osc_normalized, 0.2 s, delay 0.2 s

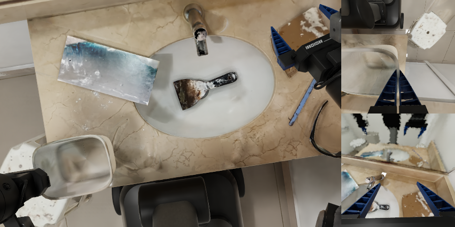R 446 -311 232, 80 22 -55, 27 -96 1, 101. L 209 300 138, 1 -7 -100, -4 100 -7, 4. Camera 317 -42 831, -2 2 -100, -15 -99 -2

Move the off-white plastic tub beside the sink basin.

[0.000, 0.000, 0.000, 0.000, 0.000, 0.000, -1.00, 0.113, -0.113, -0.051, -0.150, 0.030, -0.035, 1.00]
